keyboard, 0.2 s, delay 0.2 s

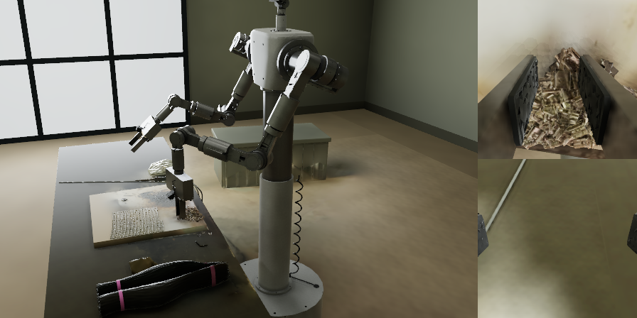R -541 754 2260, -70 69 -21, -31 -3 95, 94. L -232 846 1682, 0 100 0, -52 0 86, 27. Base. Camera 898, 0 34 94, 100 0 0

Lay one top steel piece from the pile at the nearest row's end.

L> a1 f4 x1
